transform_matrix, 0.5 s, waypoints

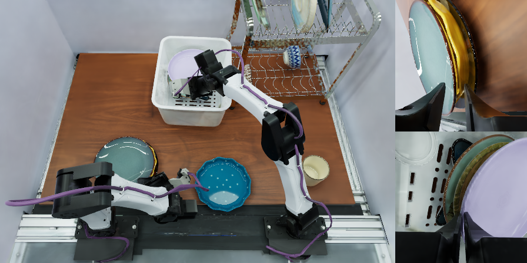R 484 17 122, 37 51 -78, 83 20 52, 4. L 138 195 57, 78 29 -56, -42 -42 -80, 27. Camera -160 19 971, 48 -1 -88, 0 -100 1
right matrix: -0.417 0.830 0.371 0.484 0.840 0.196 0.506 0.017 0.347 0.523 -0.779 0.122; gripper: 0.004
left matrix: 0.472 -0.416 0.778 0.138 -0.857 -0.425 0.293 0.195 0.208 -0.804 -0.556 0.057; gripper: 0.027

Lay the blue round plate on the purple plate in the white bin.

right matrix: -0.409 0.838 0.360 0.479 0.843 0.196 0.501 0.013 0.349 0.509 -0.787 0.125; gripper: 0.000
left matrix: 0.455 -0.371 0.809 0.144 -0.861 -0.416 0.293 0.195 0.228 -0.830 -0.509 0.063
